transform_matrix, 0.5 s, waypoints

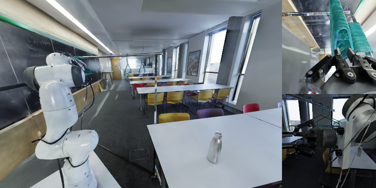R 719 -258 649, 99 -9 7, -8 -5 100, 24. Camera -514 35 732, 65 -70 -28, -74 -67 -3
matrix: 0.085 -0.077 0.993 0.719 0.995 -0.051 -0.089 -0.258 0.057 0.996 0.072 0.649; gripper: 0.024

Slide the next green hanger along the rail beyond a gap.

matrix: 0.104 -0.079 0.991 0.730 0.993 -0.048 -0.108 -0.266 0.056 0.996 0.073 0.647
